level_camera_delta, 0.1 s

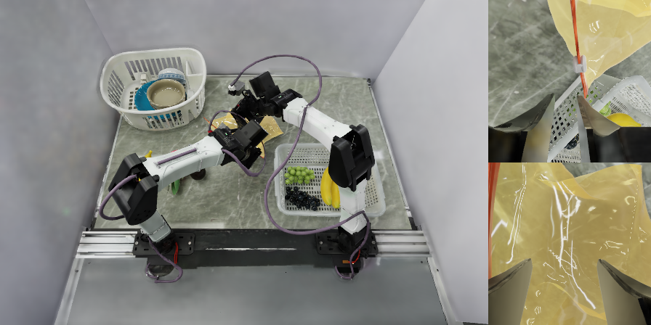R 5 780 580, -60 72 35, 51 0 86, 63. L 35 790 433, 13 86 49, 60 -46 65, 23. Camera 923, 1 88 47, 100 -1 0

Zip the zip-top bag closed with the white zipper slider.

R499502500499501498499 L493495513505496500501
